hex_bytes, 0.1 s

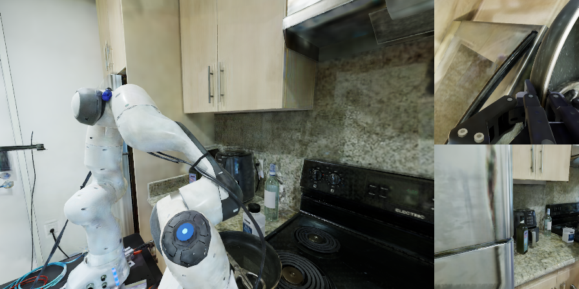R 10 454 383, 15 87 48, 27 -50 82, 9. Camera 549, 0 15 99, 100 1 0

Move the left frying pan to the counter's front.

7FF8058017F47F8802FFF
